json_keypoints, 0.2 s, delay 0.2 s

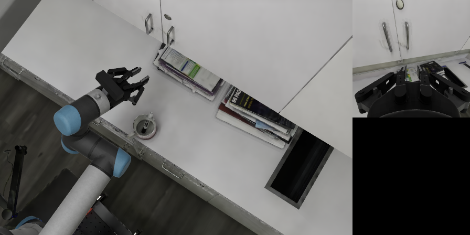R 603 190 564, 89 -8 -44, -9 -100 1, 30. Camera 360 -188 1927, 16 15 -98, 68 -73 0
{"arm": {"points": [495.4, 200.1, 616.9, 604.9, 215.4, 564.0, 600.6, 165.4, 564.4]}}

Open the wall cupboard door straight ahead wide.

{"arm": {"points": [580.9, 218.1, 643.8, 685.7, 222.2, 581.7, 678.9, 180.8, 581.8]}}
